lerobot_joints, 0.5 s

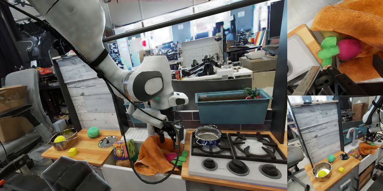R joints -14 62 -7 -86 10 148 1, 633 -235 46, -1 0 -100, 45 89 0, 65. Camera 184 -382 411, 86 41 -30, 37 -91 -19
{"j1.pos": -14.3, "j2.pos": 62.3, "j3.pos": -6.9, "j4.pos": -85.9, "j5.pos": 10.2, "j6.pos": 147.6, "j7.pos": 0.5, "grip.pos": 73}

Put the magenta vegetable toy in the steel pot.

{"j1.pos": -15.5, "j2.pos": 73.9, "j3.pos": -5.9, "j4.pos": -75.3, "j5.pos": 10.1, "j6.pos": 149.4, "j7.pos": -1.5, "grip.pos": 73}
